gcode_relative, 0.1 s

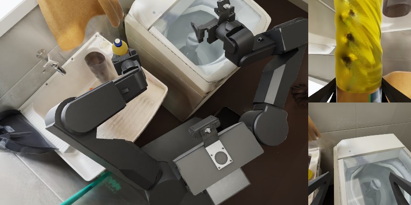R 538 -214 536, 93 3 -37, 5 -100 4, 99. L 642 94 394, 93 -7 -37, 7 100 1, 55. Base. Camera 219 173 1127, 22 -12 -97, -49 -87 0

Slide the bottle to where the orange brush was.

T2 G91 G1 X0.0 Y0.0 Z0.0 A-0.1 B0.0 C-0.1 S47.0
